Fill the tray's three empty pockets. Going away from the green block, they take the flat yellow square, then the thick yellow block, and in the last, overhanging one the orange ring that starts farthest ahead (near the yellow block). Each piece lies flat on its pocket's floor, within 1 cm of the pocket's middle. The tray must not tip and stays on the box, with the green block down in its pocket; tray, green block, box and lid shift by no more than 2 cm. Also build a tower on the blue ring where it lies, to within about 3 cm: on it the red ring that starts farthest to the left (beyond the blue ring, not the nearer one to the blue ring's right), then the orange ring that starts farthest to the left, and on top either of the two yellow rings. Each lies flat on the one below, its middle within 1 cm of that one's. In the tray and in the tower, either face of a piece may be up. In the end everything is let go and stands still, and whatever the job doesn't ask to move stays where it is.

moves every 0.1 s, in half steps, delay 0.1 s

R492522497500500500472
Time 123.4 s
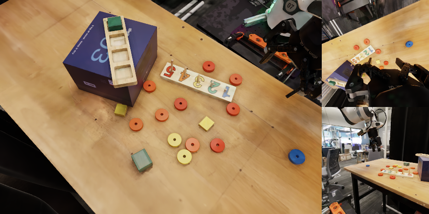C563 R558605317481598502546510412083e622498415

R484544491500500500472
R467560476499498496474
R451572463499498493484
R455556468499498493494
R444546453499496490500
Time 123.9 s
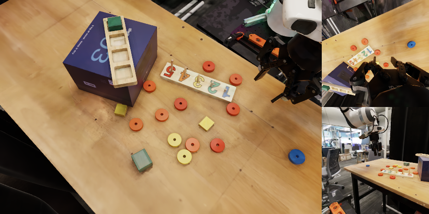C563 R556613315484599502547509412054e616498411

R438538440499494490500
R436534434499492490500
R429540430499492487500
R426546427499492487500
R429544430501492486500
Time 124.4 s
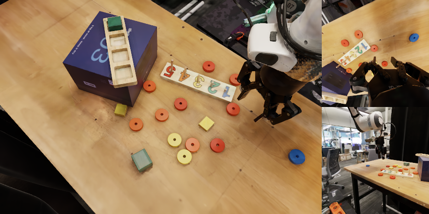C563 R547620306491600500549505413054e604502402

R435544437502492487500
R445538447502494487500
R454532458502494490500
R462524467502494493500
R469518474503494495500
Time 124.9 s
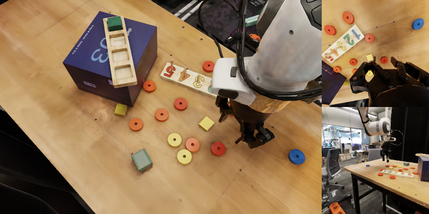C563 R538628297498600499551500414054e591509392

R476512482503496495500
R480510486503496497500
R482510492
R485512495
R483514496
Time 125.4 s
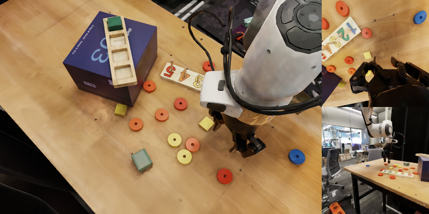C563 R536631293500600498551499414054e587513389

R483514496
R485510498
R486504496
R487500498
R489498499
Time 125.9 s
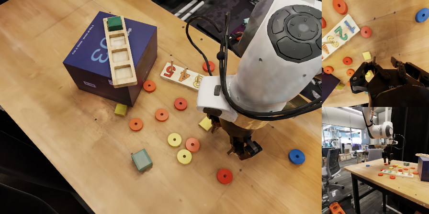C563 R535633293501600499551499414054e585514388

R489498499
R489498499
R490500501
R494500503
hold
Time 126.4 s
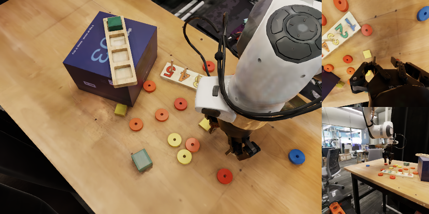C563 R534633292500600499552499415054e585515388

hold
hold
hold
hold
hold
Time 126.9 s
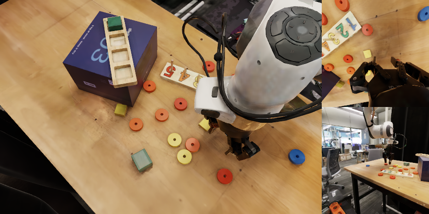C563 R534633292500600500553500415054e585515387

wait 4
R502488493
R501478486
R504472456
R506474438
R507482432
R505498434
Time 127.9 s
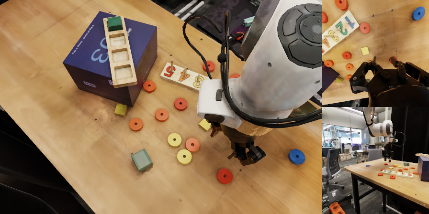C563 R534629288500600500554500416054e585516386

R500508441
R499514448
R497514455
R495510461
R496506469
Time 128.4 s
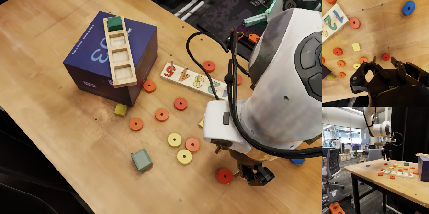C563 R535629278500600500555500416054e583520381

R494508476
R495512480
R497518484
R498518486
R498514489
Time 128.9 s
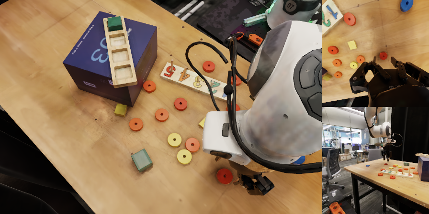C563 R535631275500600500554500416054e582523378

R498508489
R498504491
R496502493
R497500494
R497502494
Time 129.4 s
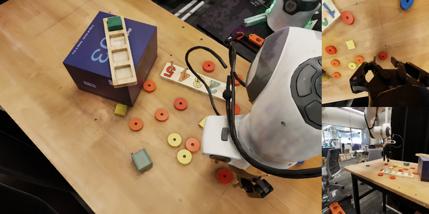C563 R535632274500600500554500416054e581524377

R499502496
hold
hold
hold
hold
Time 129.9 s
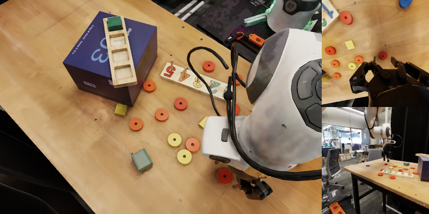C563 R535632274500600500553500415054e581525377

hold
R501510499
R501520499
R502526496
R500526494
R500520492
R498518491
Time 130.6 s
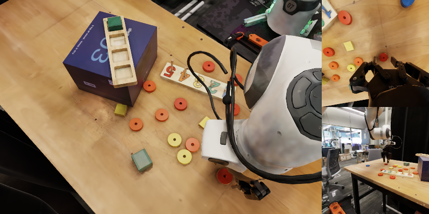C563 R535635274501600502553501415054e581526376

R498518491
R498516491
R498514491
R498512491
R497508494
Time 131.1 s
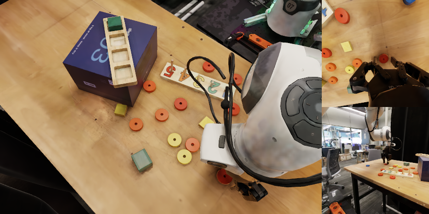C563 R535638274501600502553501415054e580527375

R497504494
R497502494
R499502493
R499502493
R499502496
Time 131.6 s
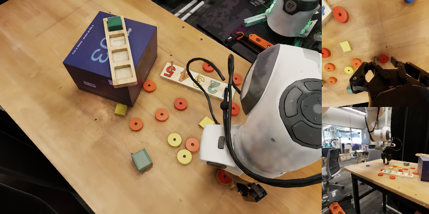C563 R535639273500600501553501415054e580527375

hold
hold
hold
hold
R503500503
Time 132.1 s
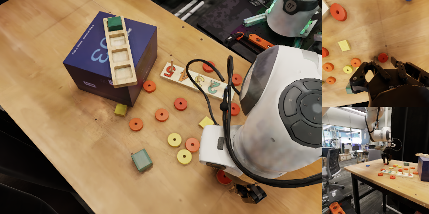C563 R535639273500600500553500415054e580528375

R503500503
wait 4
R500498503500500500460
R500498503500500500460
R500498503500500500460
R500496503500500500460
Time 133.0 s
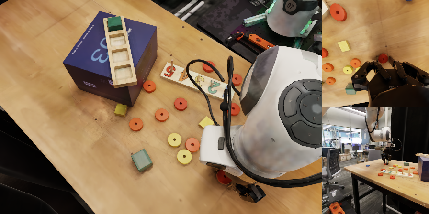C563 R535640273500600500553500415038e580528375

R500498503500500500466
R500498503500500500466
R500496503500500500466
hold
hold
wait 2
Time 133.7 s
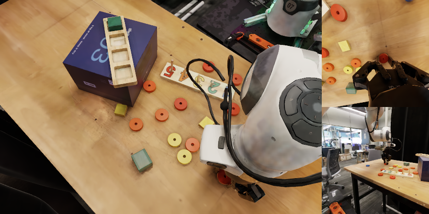C563 R535639273500600500553500415035e580527375

R507474502
R513448502
R531436507
R550434514503502497490
R578450524504504496490
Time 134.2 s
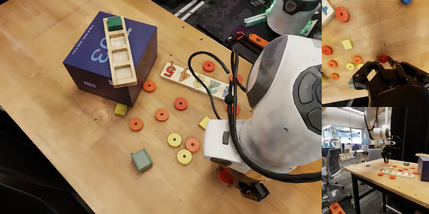C563 R535633273498600499553500415035e582524376

R599466529503506495490
R610480533503506495490
R591488526502506493490
R588490523500506494490
R589490522497506494490
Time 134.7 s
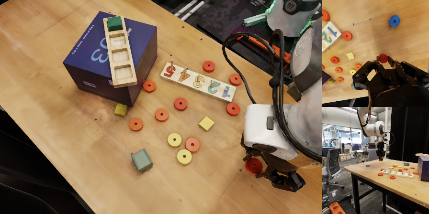C563 R550628277497600501551502414035e589517381

R598492522497506494490
R583492517497506494490
R587490516497506494490
R590492516497506494490
R594492518496506496490
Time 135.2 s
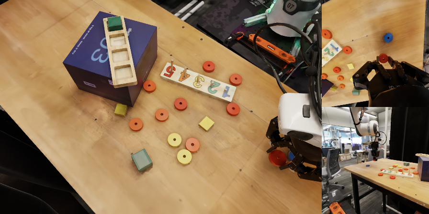C563 R564627281498600501549502413035e595511385

R579494513496506496490
R569502511496506496490
R556510506497504494490
R548514503497504494490
R538520498497504494490
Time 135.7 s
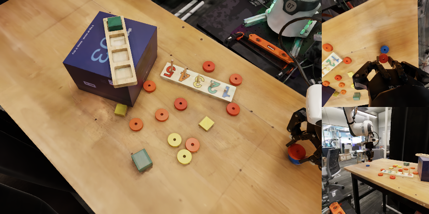C563 R575629285497600501547502411035e600508388

R532520493497502494490
R525518491
R521516487
R519516485
R518518484
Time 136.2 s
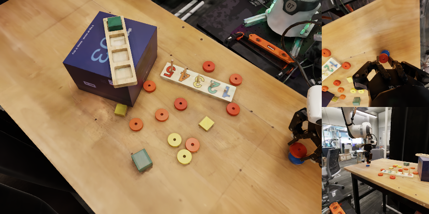C563 R578632287498600501546502411035e601508388

R518520481
R515518481
R513514478
R510510478
R510506478
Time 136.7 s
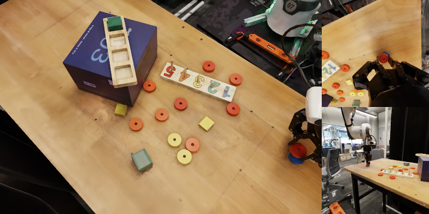C563 R579634287499600501546501411035e600508388

R508506479
R508506479
R508504479
R505502482
R502500485
R500500492
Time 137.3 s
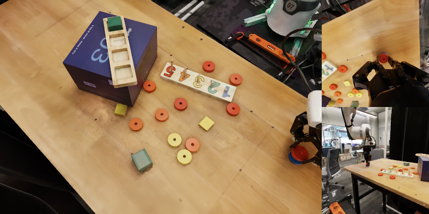C563 R580635285499600500546500411035e600509387

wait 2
R501498504
R501496504
R501496504
R501498504
R501498504
R501498504
R501498504
R501496504
